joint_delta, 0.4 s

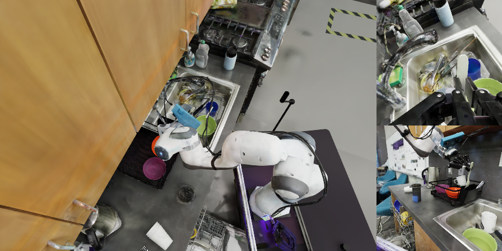R joints -62 -3 34 -126 -63 107 -37, 422 355 397, 78 -41 -48, -60 -71 -36, 11. Camera -182 421 1445, 45 -4 -89, -10 -99 0

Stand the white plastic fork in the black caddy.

R509562514499456479578489
